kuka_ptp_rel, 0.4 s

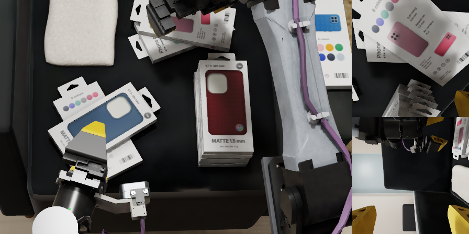R joints 125 188 133 54 57 90, -255 388 220, 37 93 -1, 1 -2 -100, 68. L joints 101 157 97 -28 0 -12, -82 647 114, 0 4 -100, 92 39 1, 93. Camera -276 10 1229, 13 37 -92, 99 -9 10

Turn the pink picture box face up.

R: GRIP(66.8)
L: PTP_REL {A1 0.25, A2 2.96, A3 5.01, A4 -2.11, A5 0.07, A6 -1.39}
